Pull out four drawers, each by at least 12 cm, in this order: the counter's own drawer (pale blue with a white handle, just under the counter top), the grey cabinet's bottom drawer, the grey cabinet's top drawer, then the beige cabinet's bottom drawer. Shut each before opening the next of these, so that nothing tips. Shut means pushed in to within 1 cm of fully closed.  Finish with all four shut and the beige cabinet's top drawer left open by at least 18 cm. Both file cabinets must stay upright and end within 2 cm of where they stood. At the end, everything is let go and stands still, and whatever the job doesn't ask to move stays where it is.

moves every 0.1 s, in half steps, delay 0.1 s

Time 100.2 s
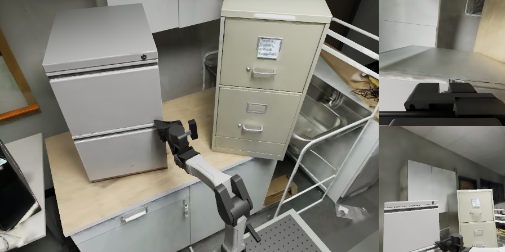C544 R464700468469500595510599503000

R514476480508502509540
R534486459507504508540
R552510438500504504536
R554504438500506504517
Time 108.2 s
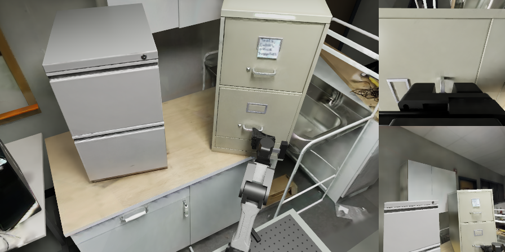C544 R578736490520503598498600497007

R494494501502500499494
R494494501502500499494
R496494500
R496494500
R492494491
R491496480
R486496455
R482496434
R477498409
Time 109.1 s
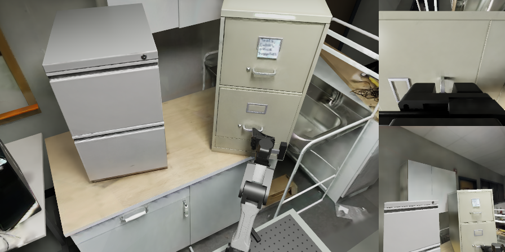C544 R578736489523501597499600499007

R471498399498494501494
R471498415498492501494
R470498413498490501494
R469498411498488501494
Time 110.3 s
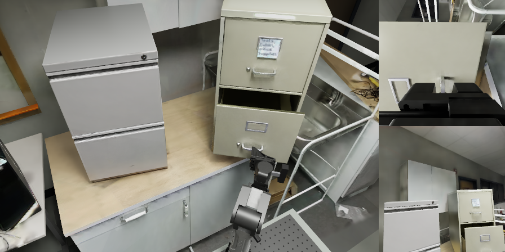C544 R572736458525502597499600498007

R477496460501488502494
R479496464501488502494
R480498465501488502494
R478496466501488502494
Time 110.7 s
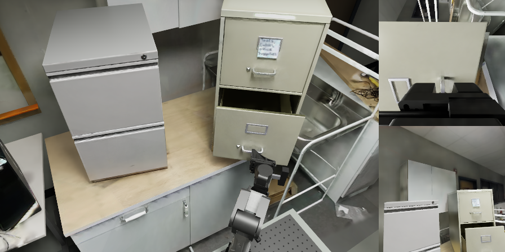C544 R572736456525502597499600498007

R479496468501488502494
R479496473501490502494
R481496476501490502494
R482496481501490502494
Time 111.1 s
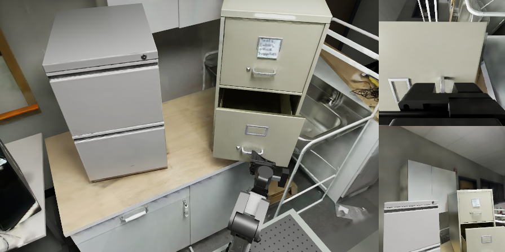C544 R572736454525502597499600498007

R482496481501490502494
R482496481501488502494
R482496481501490502494
R482496481501488502494
R482496481501490502494
R483496491501490502494
R485496502501490502494
R492494526501490502494
R499494549501490502494
R506492578501490502494
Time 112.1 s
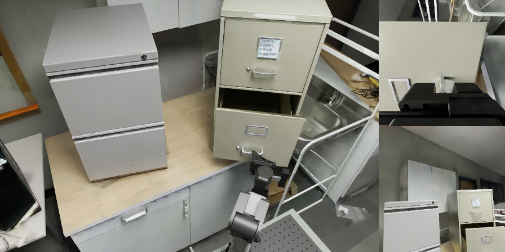C544 R572736455524502597499600498007

R509490594501492502494
R506492578
R507492577
R507490579
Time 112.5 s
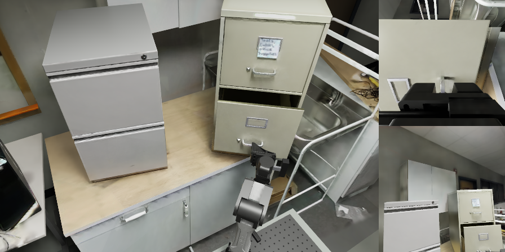C544 R574736467522503598499600498007

R505490573
R507490577
R506490570
R504490555
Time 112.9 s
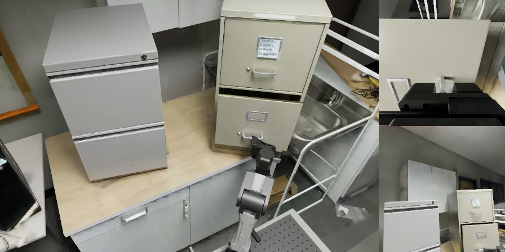C544 R576736479521503598499600497007

R504490551
R503490545
R501490537
R501490537
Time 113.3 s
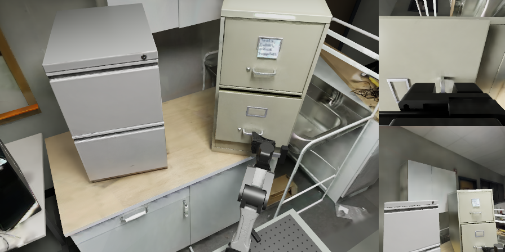C544 R577736484521503598499600497007

R500490532
R500490528
R500490528
R499490526
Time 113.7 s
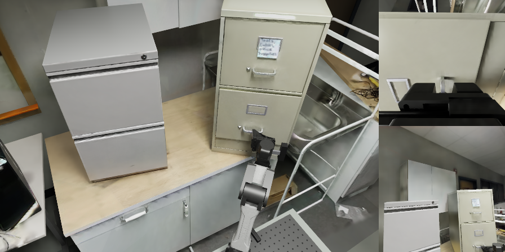C544 R578736488521503598499600497007

R500490528
R500490528
R501490525
R500490523
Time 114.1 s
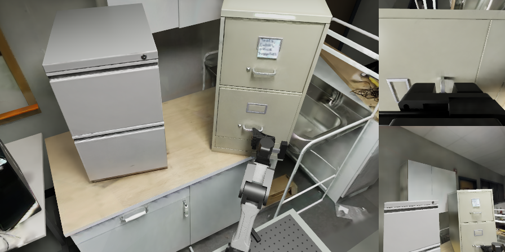C544 R578736490521504598499600497007

R499490522
R499490522
R499490519
R498490517
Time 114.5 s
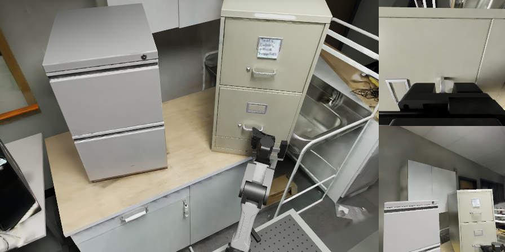C544 R578736491520504598499600496007

R498490517
R498490517
R498490517
R498490517
R497488506504500500540
R494488494504500500540
R488486472504500500540
R490488448503500501531
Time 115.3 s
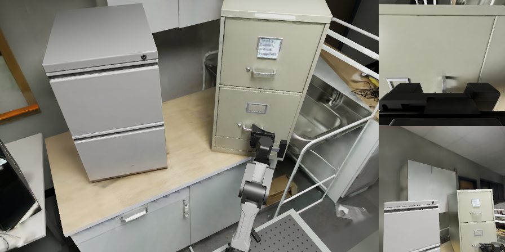C544 R577735491520502598499600498044

R491466424503500501512
R490428415506500499507
R493380432512500497500
R499360450512500497500
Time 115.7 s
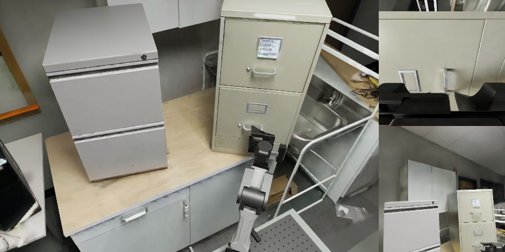C544 R574730482521501598499600499064

R500364468509498499500
R501372478504498500500
R502378480501498502500
R504382479499498503500
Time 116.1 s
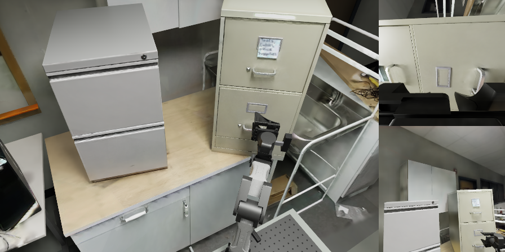C544 R574705478521489597502599511064

R503380477499498503500
R503380477499498503500
R501382478499498503500
R501380478499498503500
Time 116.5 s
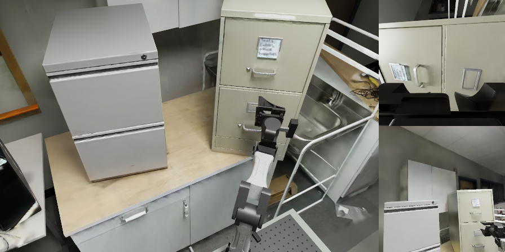C544 R574681477521483596503598517064

R505392497499498503500
R511406519
R519456553489498504500
R527510582482498508500
